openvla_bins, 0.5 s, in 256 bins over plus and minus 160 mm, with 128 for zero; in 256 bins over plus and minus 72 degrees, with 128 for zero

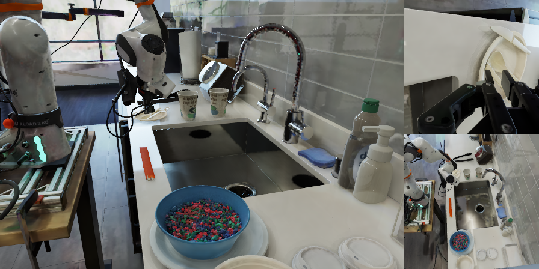R -217 -97 1153, -21 50 84, -25 -86 45, 19. Camera 403, 0 -93 -37

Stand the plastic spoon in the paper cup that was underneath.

130 92 168 98 95 105 52
